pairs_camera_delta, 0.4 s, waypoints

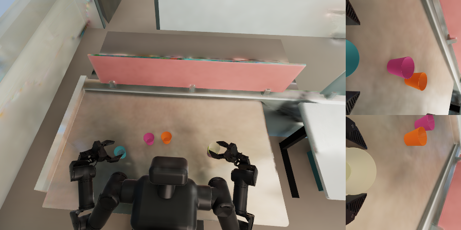R 280 224 1279, -60 -19 78, 69 -63 37, 80. L -364 229 1271, 64 -13 75, 60 70 -39, 108. Camera 1341, 1 -50 -87

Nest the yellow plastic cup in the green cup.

R: position x=-1 y=+5 z=+6 rotation rx=-0.3 ry=+0.3 rz=+0.1 grip=+28 | L: position x=+0 y=+0 z=+0 rotation rx=+0.1 ry=-0.1 rz=+0.0
